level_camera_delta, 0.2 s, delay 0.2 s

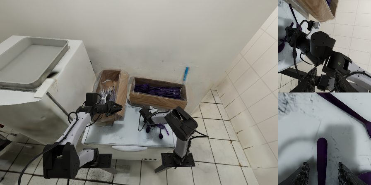R 125 903 420, 15 88 46, 95 -1 -30, 36. L -105 659 384, 90 35 27, 33 -94 12, 25. Camera 940, 2 79 62, 100 -3 0

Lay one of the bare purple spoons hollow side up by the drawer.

R498501501499499501499 L500500500500500500499
